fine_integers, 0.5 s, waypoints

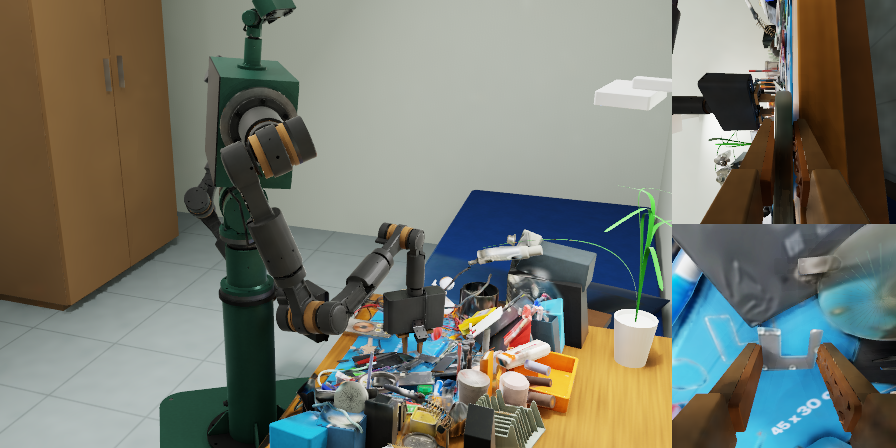R 360 -252 15, 0 0 -100, -100 -10 0, 29. L 214 -89 10, 43 -90 0, 0 0 -100, 8. Base. Head -30 60. Camera -170 -1791 922, 20 92 -34, 98 -22 0
35968,-25233,1493,-23261,21092,25,2870,21357,-8901,957,-4535,19759,-19715,757,0,0,0,-5223,10452

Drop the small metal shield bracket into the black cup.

35529,-25631,2710,-23266,21144,53,2034,21277,-8951,976,-4478,19783,-19783,0,-4,-3,5,-5205,10444
